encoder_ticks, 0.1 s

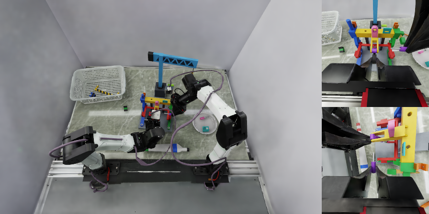R joints 21 99 84 -65 -47 -46, 267 -88 171, -15 72 -67, 92 -15 -36, 14. L joints -72 88 42 18 -62 -26, 246 10 144, 97 -12 -22, -12 -99 2, 14. Camera -150 -2 952, 50 -2 -86, 0 -100 2
2287,3170,3007,1311,1515,1519,14,1227,3053,2525,2256,1341,1754,14

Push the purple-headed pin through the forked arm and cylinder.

2287,3170,3007,1311,1515,1519,0,1227,3055,2523,2255,1344,1752,0
